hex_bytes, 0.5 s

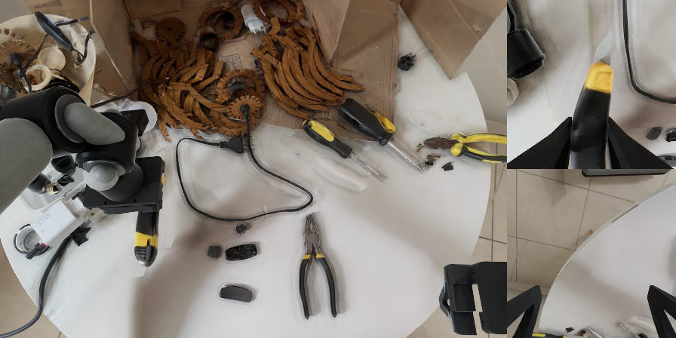R 264 468 28, 0 100 0, -100 0 3, 89. L -166 550 179, 12 99 -2, 99 -12 3, 28. Camera 603, -1 92 39, 100 1 0

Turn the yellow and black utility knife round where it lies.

80080080080080080002D7F37E290C8067FF801FFF
